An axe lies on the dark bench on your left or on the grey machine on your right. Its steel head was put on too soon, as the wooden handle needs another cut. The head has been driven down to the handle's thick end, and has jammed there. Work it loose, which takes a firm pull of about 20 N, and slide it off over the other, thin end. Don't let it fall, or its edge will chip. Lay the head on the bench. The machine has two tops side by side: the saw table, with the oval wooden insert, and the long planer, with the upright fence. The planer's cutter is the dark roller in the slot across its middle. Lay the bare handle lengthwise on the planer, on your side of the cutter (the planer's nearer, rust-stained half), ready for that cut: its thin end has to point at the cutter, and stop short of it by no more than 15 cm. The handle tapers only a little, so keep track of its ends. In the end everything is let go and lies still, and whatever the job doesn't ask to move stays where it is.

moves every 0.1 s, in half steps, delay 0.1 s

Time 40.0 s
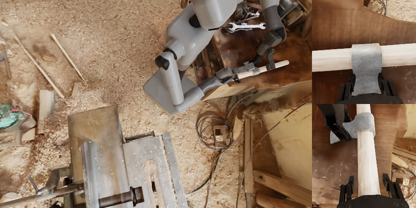C577 R645757360571567522530499405058e533726302 L673761379508597477405501470049e648667463

R530500513e536474493
R530498506
R526498508
R525500510
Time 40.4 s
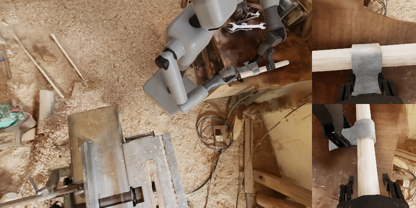C577 R651757361571567522530499405058e538724302 L673761379508597477405501470049e648667463

R522500510
R514498507e518482495
R513500506e516480494
R513504502
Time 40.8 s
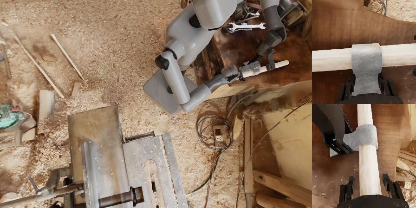C577 R654757363571567522530500405058e542722302 L673761379508597477405501470049e648667463

R514506505
R513502509
R513502506
R513502506
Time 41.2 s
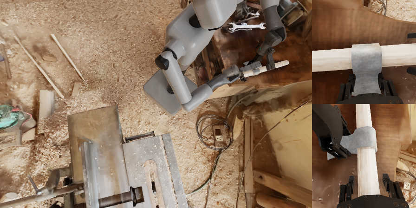C577 R656758363571567522530500405058e544721303 L673761379508597477405501470049e648667463

R511502505
R510500507e514486497
R510502507e514486497
R511502502
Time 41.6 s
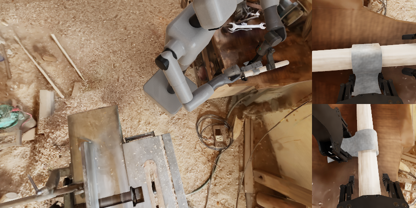C577 R658759364571567522530500405058e545720303 L673761379508597477405501470049e648667463

R509502504
R508500506
R508500506
R508502506
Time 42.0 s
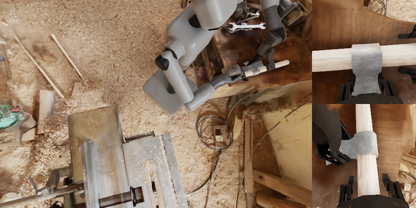C577 R660759364571567522530500405058e547719304 L673761379508597477405501470049e648667463

R508502506
R508502506
R508502506
R507502505
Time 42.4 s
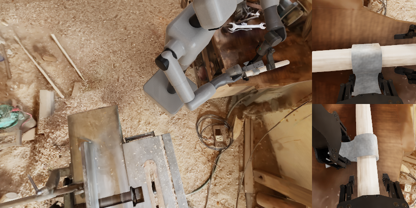C577 R661759365571567522530500405058e548719304 L673761379508597477405501470049e648667463

R502502504
hold
hold
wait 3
R500502500500500500460
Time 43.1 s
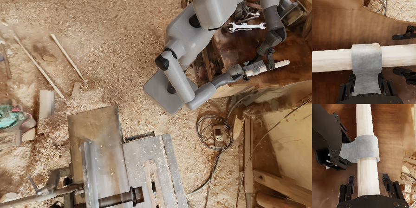C577 R662759365571567522530500405058e548718305 L673761379508597477405501470049e648667463

R500502500500500500460
R500502500500500500460
R499502497500500500461
R499502497500500500461
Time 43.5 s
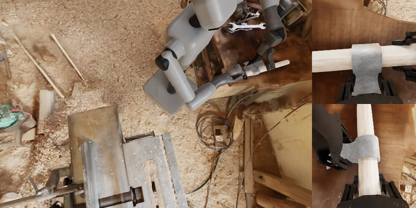C577 R662759365571567522530500405040e549718305 L673761379508597477405501470049e648667463

R498502499499500502461
R498502499
R501502498
R500502500
R498502499
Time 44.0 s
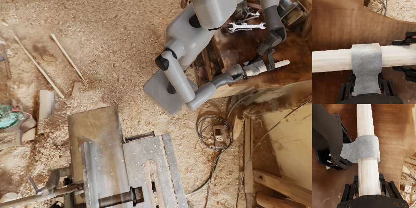C577 R662759365571567522530499405040e548718304 L673761379508597477405501470049e648667463

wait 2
R488500497 L511498502
R477500491 L520498506
R471502490 L528500509
R471500490 L529500510
R470500491 L529500510
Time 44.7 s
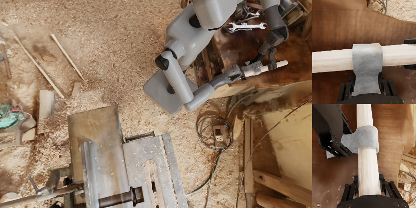C577 R657760364571567522530499405040e545719302 L677761379507597476404500470049e648667463

R470500491 L529500510
R470498491 L528500512
R477498494 L522502510
R478498493 L522502507
